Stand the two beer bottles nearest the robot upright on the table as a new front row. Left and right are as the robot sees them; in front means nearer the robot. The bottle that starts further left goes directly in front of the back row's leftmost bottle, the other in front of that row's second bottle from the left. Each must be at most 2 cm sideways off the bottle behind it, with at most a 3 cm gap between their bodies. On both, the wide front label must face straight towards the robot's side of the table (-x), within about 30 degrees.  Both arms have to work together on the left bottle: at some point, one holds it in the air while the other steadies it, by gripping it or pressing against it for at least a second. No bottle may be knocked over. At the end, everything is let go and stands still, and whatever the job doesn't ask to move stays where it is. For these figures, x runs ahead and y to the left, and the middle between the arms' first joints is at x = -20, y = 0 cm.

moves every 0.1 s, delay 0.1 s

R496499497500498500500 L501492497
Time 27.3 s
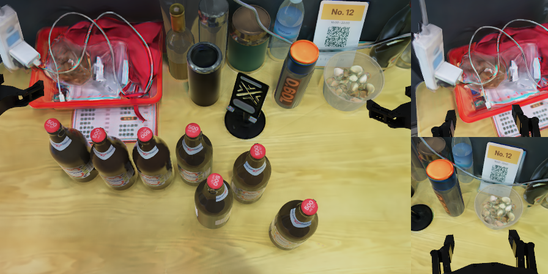C566 R582671347472557577594499534072e590664223 L413676357512559580599501484072e411655227

R492499494500496500500 L501484495
R484497489501492500500 L510472487505503499500
R477496484501489500500 L520466479508505499500
R471496479501486500500 L535473471512509498500
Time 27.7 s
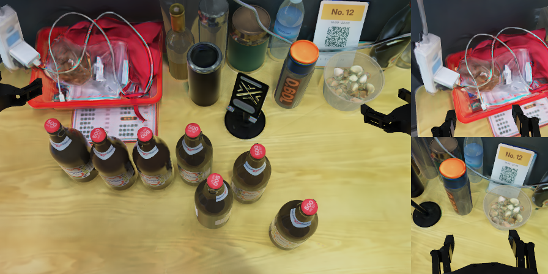C566 R577670344466557575591499542072e591663221 L416668353515556582598501482072e411655224

R466495476501484500500 L546482467515511497500e506505450
R464495474500483500500 L550493463514511496500
R464494473501483500500 L550496462513511495500
R464494473501483501500 L551498461513511494500
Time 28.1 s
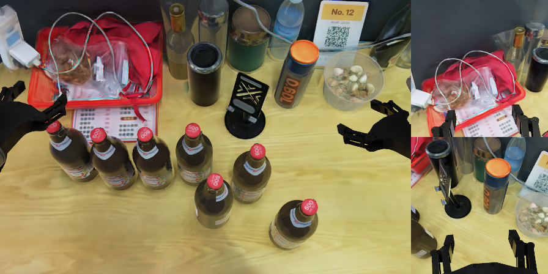C566 R563668334449555566579499561072e595661217 L434659341530536588595501467072e414657206

R463495473500483501500 L550500461512510494500
R463495474501483500500 L549505460510509494500
R463495473501482501500e520489500 L548507459509509495500
R463495473500482501500e523487503 L547514458507507495500
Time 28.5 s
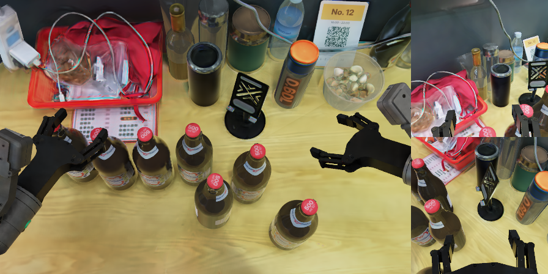C566 R545665322431552550559500581072e600658216 L456658323546515587588502453072e423655185

R465497474500483500500 L545518458505504496500
R463496473501482501500 L544523457501501497500
R463495473501482501500e517490514 L543525457
R463495474501483501500e520488518 L544525459497497499500
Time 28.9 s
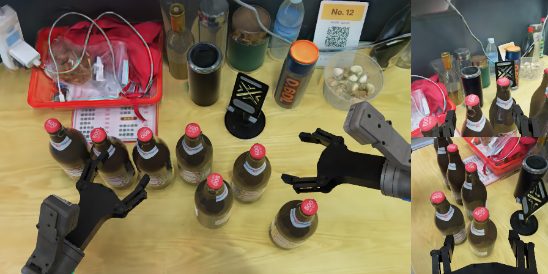C566 R533663313421552534540501592072e606655218 L471665309549509587587502451072e431650171

R465497475501483500500 L545525461496494500500
R469497478501485500500 L548519468493493500500
R473496481500487501500 L548516475490491501500
R481498487500491501500e511491517 L537507485493492500500
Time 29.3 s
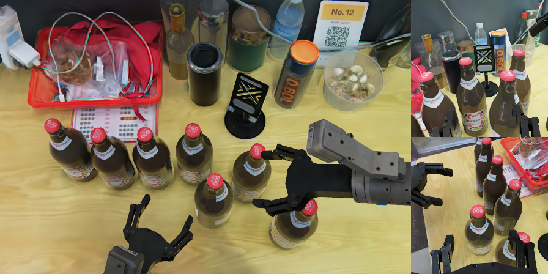C566 R517662302415550514517501599072e611652226 L490675294538519591592503461072e443643159

R488499492500494500500e514488514 L528503491494495499500
R497502496500497498500 L513502496497498500500
L505499498
hold
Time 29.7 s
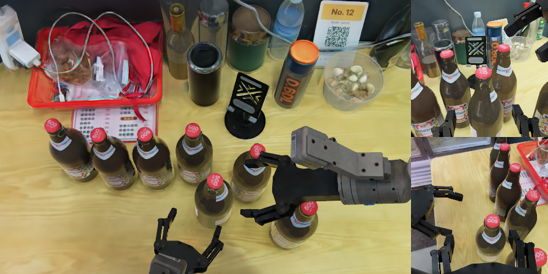C566 R514661300414550510511501599072e613650229 L497676292535523591593500464072e450641157

hold
hold
L502502505497501501500
L504504509494502502500
L509503523491503504500
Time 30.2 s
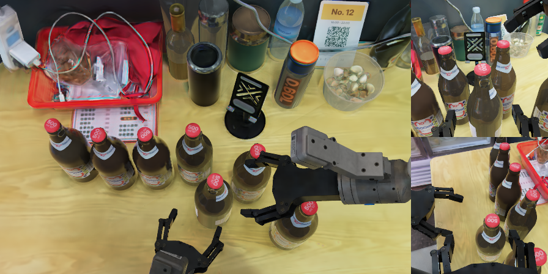C566 R515661300414550510512501599072e614650229 L498678292535527590593500463072e450643159

L514505534488504505500e506545544
L515498538492503503500e503545550
L515494536497503502500
L512496526
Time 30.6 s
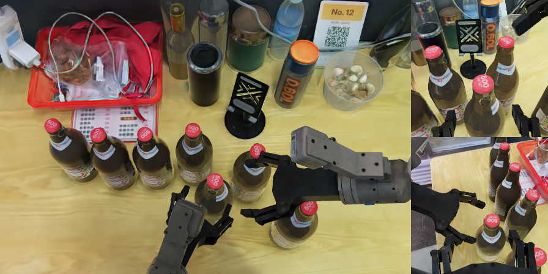C566 R515661300414550510512501599072e614650229 L503681304537542583591500459072e453656172

L508496520
L504499510e494508515
L502499504e491505508
hold
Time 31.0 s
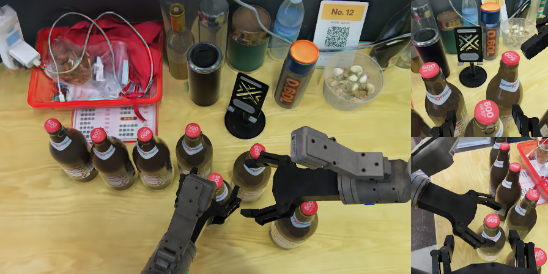C566 R515661300414550510512501599072e614650229 L506680310538542583591500459072e454662181

hold
hold
hold
L500500500500500500460
L500500500500500500460
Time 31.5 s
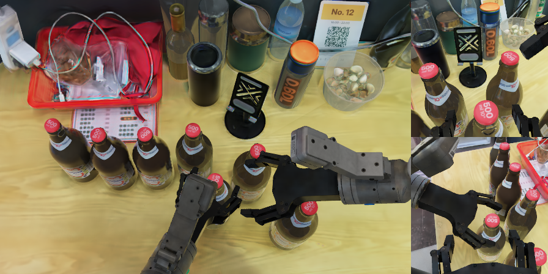C566 R515661300414550510512501599072e614650229 L506680310538542582591500458067e453662181

L500500500500500500460
L500500500500500500460
L500500500500500500470
L500500500500500500472
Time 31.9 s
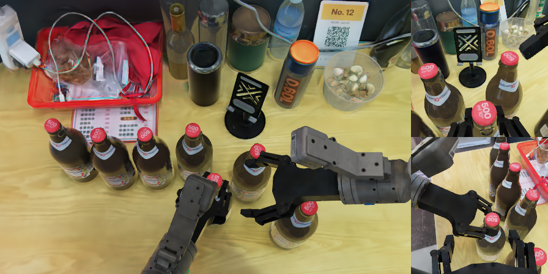C566 R515661300414550510512501599072e614650229 L506680310538542582591500458029e453662181

L500500500500500500472
L500500500500500500472
L498496499500503500490
L497492498500506500490
L494487497500514500490
Re508493503 L492483497501519500490e453504522
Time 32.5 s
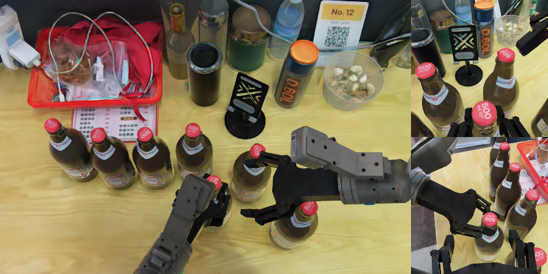C566 R515661300414550510512501599072e614650230 L506680308544544578587499451029e448662183

R498501500501500501500e508493501 L487480499503522500490
R496503499501500501500 L486477501504523500490
R485508494500503506500 L486478500504523500490
R475513490501505510500 L486481500504523500490
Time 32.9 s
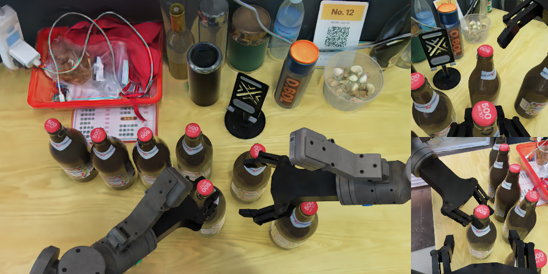C566 R513662300413549512513499599072e614649228 L502676305568544559567497425029e429662194

R466520486501508513500 L487482499504524500490
R463524489501511516500 L488483499504524500490
R466523494500512515500 L489484500503523500490
R472522501500512512500 L489485500502522500490
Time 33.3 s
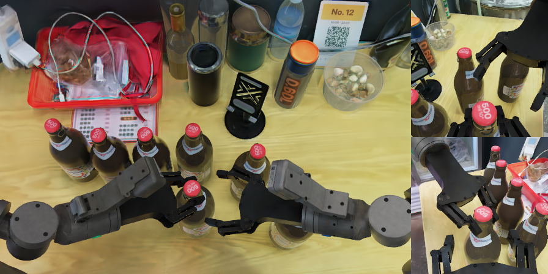C566 R499671298408530527528498596072e604656215 L497671302585544529533498406029e413657209

R475515506501509509500 L493487500502516499490
R477513508500507506500 L496489501502510499490e482485521
R481506509500504503500 L500492500502505499490e483486512
R484502507 L501495500
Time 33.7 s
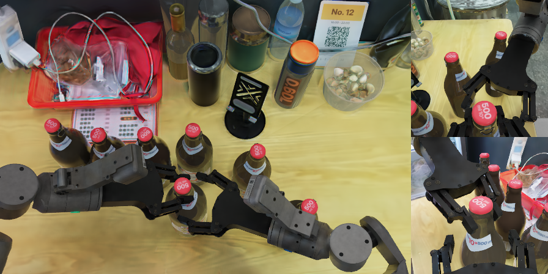C566 R491676301409522536537499593072e595660209 L495669302589543515518498402029e407653218

R492500505 L502495500
R497500502 L503493499
L503493500
L503493500
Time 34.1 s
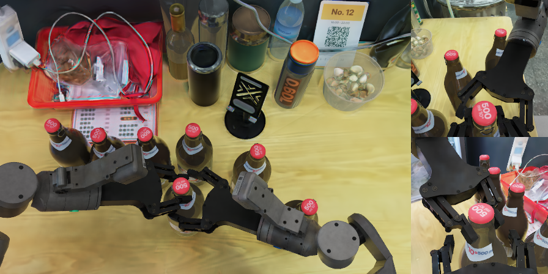C566 R488676302409521537537500593072e592661211 L494669302589544515517499402029e405651219

L502494500
L502496500
L501497500
hold
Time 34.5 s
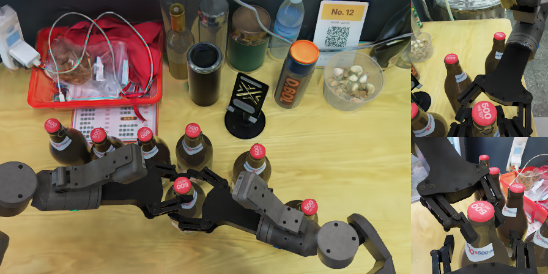C566 R488676303410521537538500593072e592661211 L495668302589543515517500401029e405651219

hold
hold
hold
R501500500500501500494
R501500500500501500494
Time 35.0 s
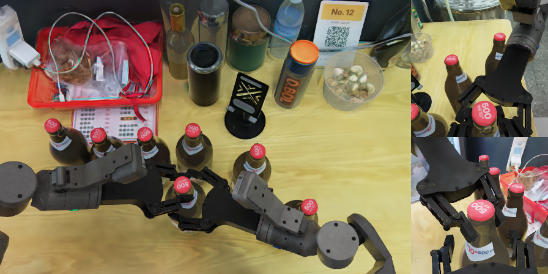C566 R488676303410521537538500592072e592661211 L495668302589543515517500401029e405651219

R500499499500500500488
R500499500500500500488
R500499500500500500488
R500500500500500500488
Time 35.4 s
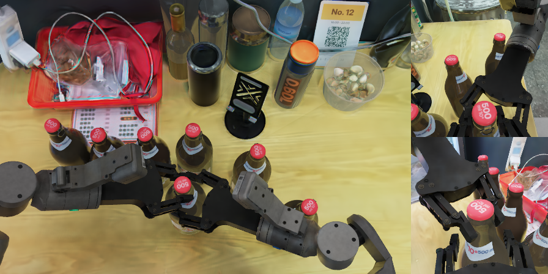C566 R488676303410521538538500592058e592661211 L495668302589543515517500401029e405651219

R500500500500500500488
R500500500500500500488
R500500499500500500488
R500500499500500500494
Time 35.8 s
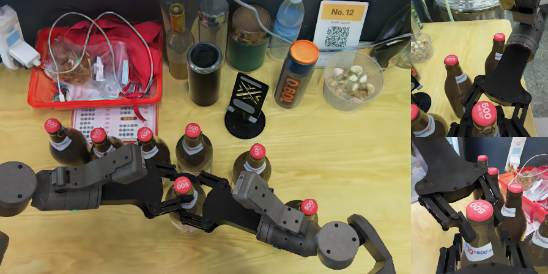C566 R488676303410521538539500592051e592661211 L495668302589543515517500401029e405651219

R500500500500500500494
R500500500500500500494
R500500500500500500504
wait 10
R500500500500500500522
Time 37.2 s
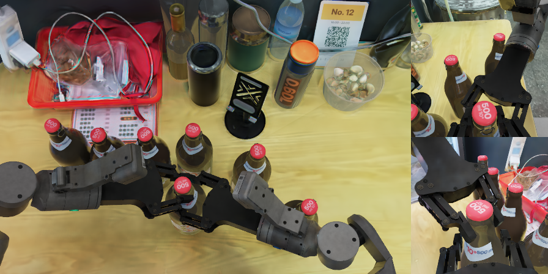C566 R488676303410521538539500592051e592661211 L495668302589543515517500401029e405651219

R500500500500500500522
R500500500500500500516
hold
hold
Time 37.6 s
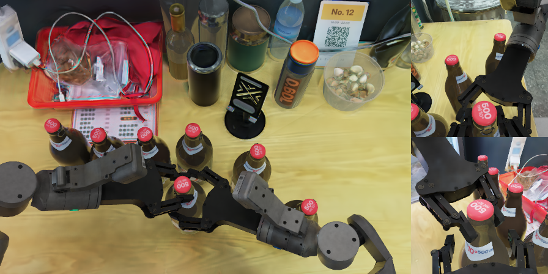C566 R488676303410521538539500592071e593661210 L495668302589543515517500401029e405651219

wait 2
R507498497 L492501495
R514496494 L483501490500501500490
R528489491 L466503481499502501490
R538482488 L454504475499502501490e467461471
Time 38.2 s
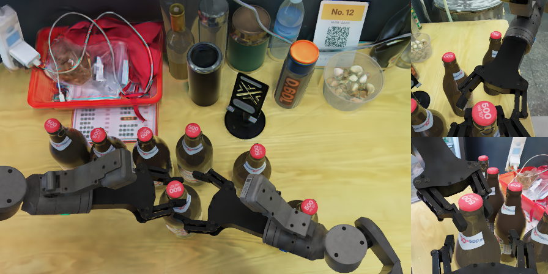C566 R492674301410521537538500592072e596659208 L491667299590542514515500401029e402648215

R548478497501499499500 L445506474500502501490e464450470
R552477507 L440509474499503502490
R557483518500500497500 L437509483498503502490
R557490520499501495500 L437507492499502501490e482463495
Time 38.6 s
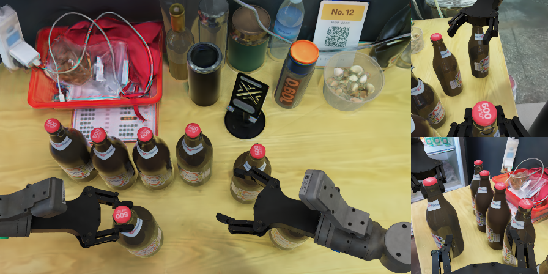C566 R510665300409521536536501593072e606652204 L469668289591541509510500400029e391633206

R559496523499502494500 L440505514500501501490e485475516
R560497522499502494500 L443507529499502503490
R561498521498503493500 L451505542
R561497520498504493500e514487505 L453503547500501502490
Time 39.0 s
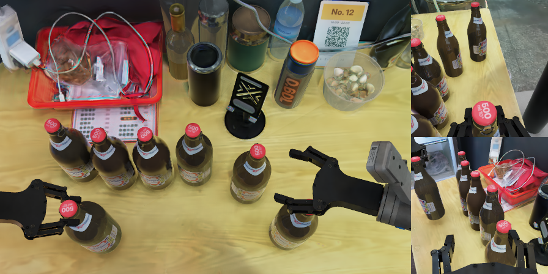C566 R533662307411527536537500593072e614646207 L449670294591541505506499400029e386623213

R561496519497504493500e514487506 L458511542e495448567
R561495519497504493500 L461513539e500448568
R537497513499503495500 L453514538501499505490e505442568
R533498511499503495500 L454518531501498507490e507451559
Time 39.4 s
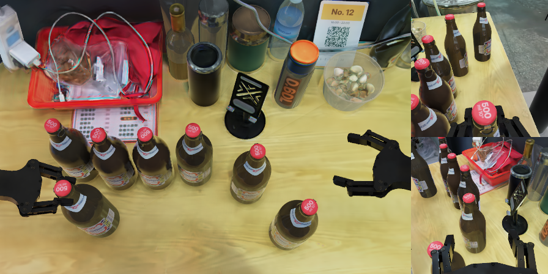C566 R555661313415537538541500591072e621640209 L447672302593537501502498400029e385614228

R541497510497503495500e517479506 L454523526502497508490e508461548
R539496511498503495500e518477506 L456522520502496509490e507471535
R527499507499502496500 L466519513501497509490e505482522
R513500503 L483509505500498505490
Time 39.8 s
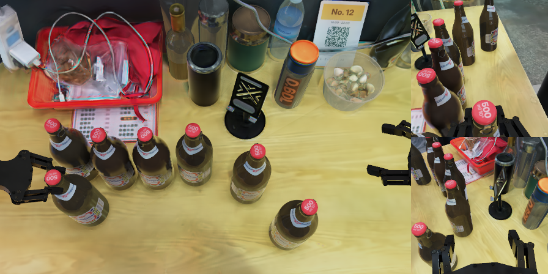C566 R568659317419543540544500590072e625634210 L438679308592540503504499400029e387606241

R506499502 L497502500
R502499501 L497502500
R502499501 L497502500
L497502500
L497502500
L497502500
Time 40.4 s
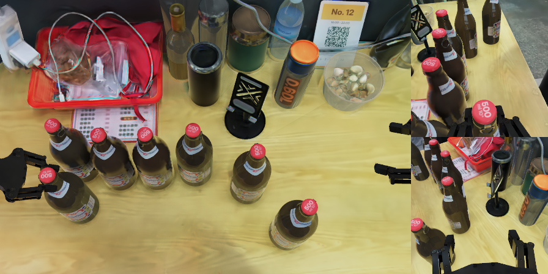C566 R570659317419543540545500589072e626633211 L436680309591542504504500400029e387605243

L497502499
L498501499
L499501499
L499501499
L499501499
hold
L499501499500501501540
L499501499500501501540
L500501500500500500539
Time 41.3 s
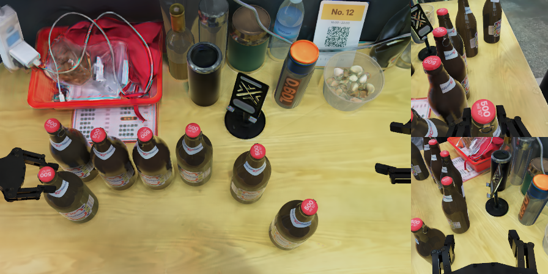C566 R571659317419543540545500589072e626633211 L435680309591542504504500400043e387604243

L501500499500500500519
L501500499500500500505
hold
hold
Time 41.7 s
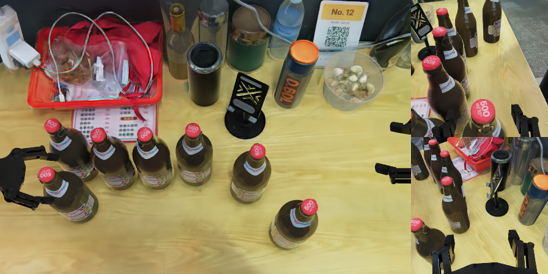C566 R571659317419543540545500589072e626633211 L435680309590542504504500400071e387604242

hold
L495499500500496500500
L490499500500493500500
L488494500500489500500
L491490500500486500500
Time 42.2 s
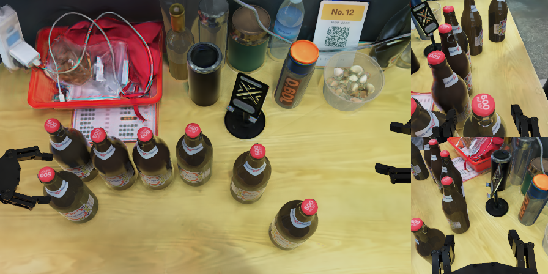C566 R571659317419543540545500589072e626633211 L433680310590543511512500401071e386603239

L510482500500490499500
L528477500500496499500
L548472503501503499500
L558471504501506499500
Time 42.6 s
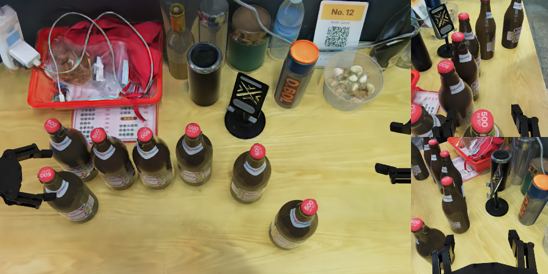C566 R571659317419543540545500589072e626633211 L439674310588543520523499403071e383600230

L566475504501507498500
L568480503502507497500
L569490499501506497500
L569497496501505496500
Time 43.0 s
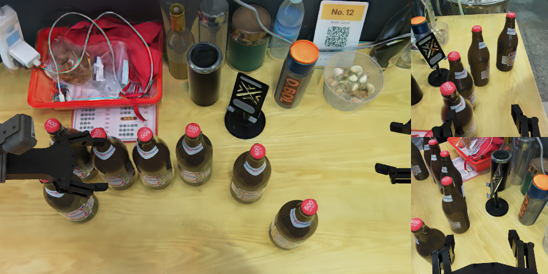C566 R571659317419543540545500589072e626633211 L464665311590540515516500401071e384599234

L569504489501504495500e507514522
L568509485500503495500e509519521
L567513482499503495500
L566515480500503495500
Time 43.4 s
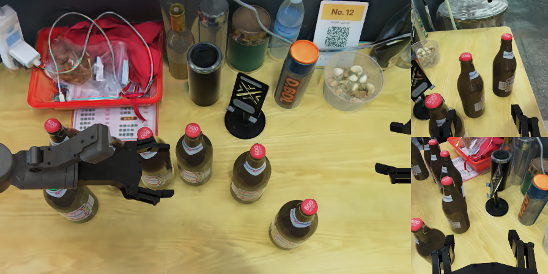C566 R571659317419543540545500589072e626633211 L490667308593535512513500401071e388604243

L566516479500502495500
L565517477499502495500
L562517478500503495500e524532525
L559516479500502495500e526535522
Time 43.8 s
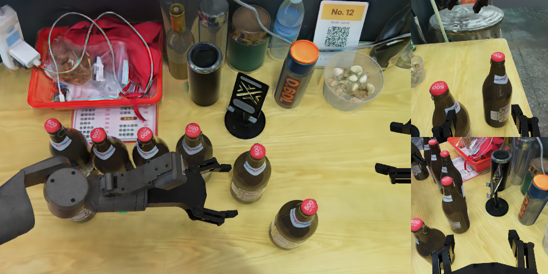C566 R571659317419543540545500589072e626633211 L516674301595529511511501401071e395612255

L543511486499501496500
L530508489499501497500
L514504497
L505501498
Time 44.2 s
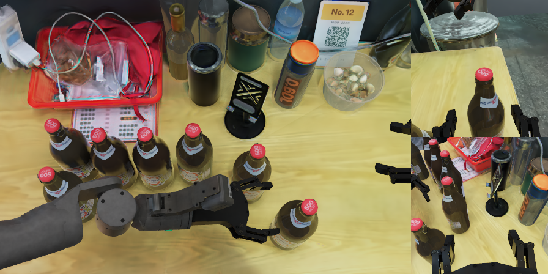C566 R571659317419543540545500589072e626633211 L531678296596525509510500400071e403621261

hold
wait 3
L510500500
L520502500
L530502500
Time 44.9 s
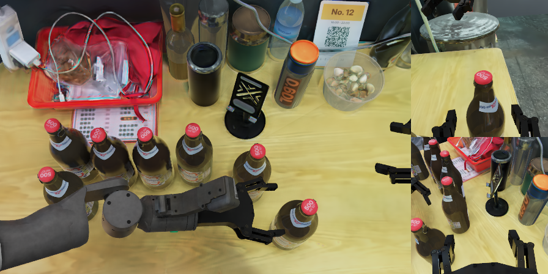C566 R571659317419543540545500589072e626633211 L536679296597524510510500400071e406623263

L533502502
L528500502
L521500501
L510500501
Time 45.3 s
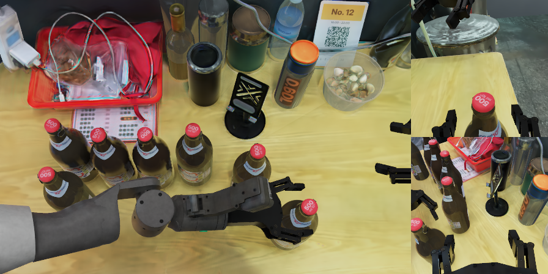C566 R571659317419543540545500589072e626633211 L546679296597524509510500400071e412626268

L503500500
Le499504497
hold
hold
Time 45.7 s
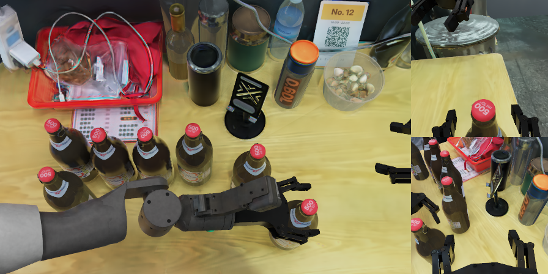C566 R571659317419543540545500589072e626633211 L547679296597524509509500400071e414627268

hold
hold
L500500500500500500460
L500500500500500500460
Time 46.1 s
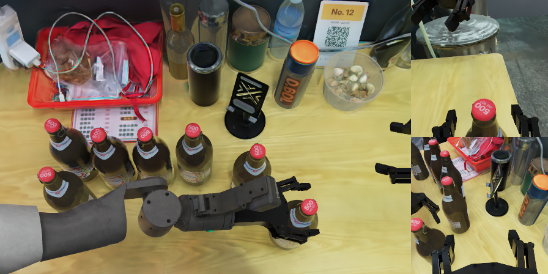C566 R571659317419543540545500589072e626633211 L547679296597524509510500400066e414627268

L500500500500500500460
L500500500500500500460
L500500500500500500471
L500500500500500500472
